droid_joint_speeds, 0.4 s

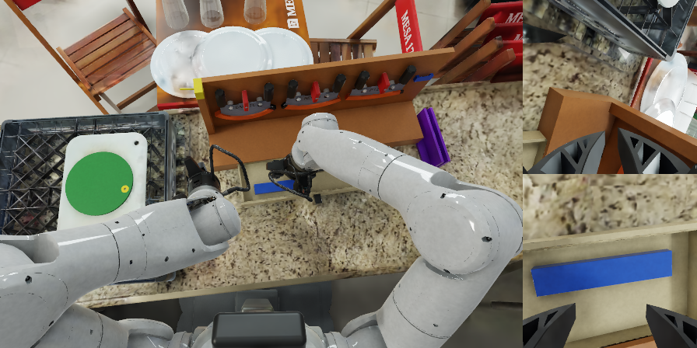R joints 48 -75 -66 -101 10 -38 22, 408 -77 111, 0 20 -98, -3 98 20, 49. L joints -69 -72 54 -137 42 -33 -43, 396 140 195, 66 19 -72, 61 41 67, 19. Camera 137 4 974, 30 -1 -95, 0 -100 1

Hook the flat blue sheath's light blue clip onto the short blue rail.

[-0.20, -0.20, 0.45, 0.15, -1.31, -0.48, -0.30, 0.44, -0.10, 0.40, 0.14, 0.19, 2.44, -0.73, 2.48, 0.68]
